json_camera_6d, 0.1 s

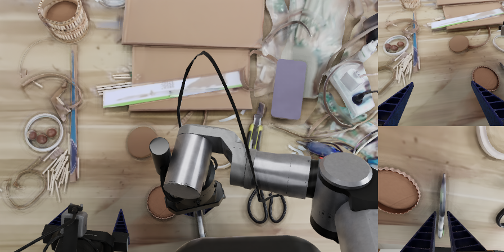R 21 195 1107, 4 43 90, 97 -22 6, 22. L -195 176 1021, 10 -61 79, 99 10 -5, 103. Camera 1136, 0 -26 -97
{"right": {"position": [0.021, 0.195, 1.107], "rotation": [-0.221, -0.878, 0.424, 0.974, -0.218, 0.056], "gripper": 0.022}, "left": {"position": [-0.195, 0.176, 1.021], "rotation": [0.046, -0.786, -0.617, 0.994, 0.096, -0.047], "gripper": 0.103}}

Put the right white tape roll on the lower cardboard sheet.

{"right": {"position": [0.021, 0.195, 1.107], "rotation": [-0.223, -0.878, 0.424, 0.974, -0.220, 0.057], "gripper": 0.024}, "left": {"position": [-0.195, 0.176, 1.021], "rotation": [0.046, -0.786, -0.617, 0.994, 0.096, -0.047], "gripper": 0.103}}
